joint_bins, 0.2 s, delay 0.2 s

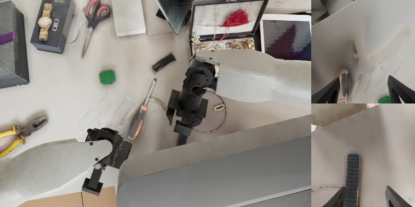R joints -32 -46 73 113 13 2 78, 269 -38 65, -46 29 -84, 50 87 3, 50. L joints 45 62 -92 -139 -54 -39 84, 237 172 128, 5 10 -99, 52 85 11, 63. Camera 161 60 992, 19 -5 -98, -23 -97 0

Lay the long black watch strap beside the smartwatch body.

129 127 128 128 126 126 129 144 128 128 128 128 128 128 128 182
